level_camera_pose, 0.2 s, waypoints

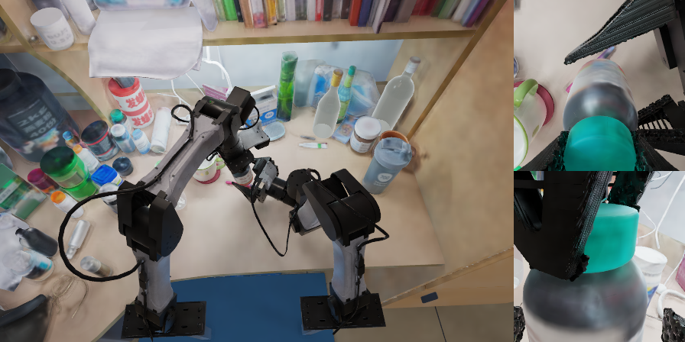R -48 778 454, -87 4 50, 48 -16 86, 84. L -58 721 446, 11 99 12, 58 4 -81, 39. Camera 897, -1 86 51, 100 1 0
R488694364413504550548484586084 L486680362511599512558504419039

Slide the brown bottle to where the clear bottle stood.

R488694363413505550548483586044 L486680362511599513558504419023
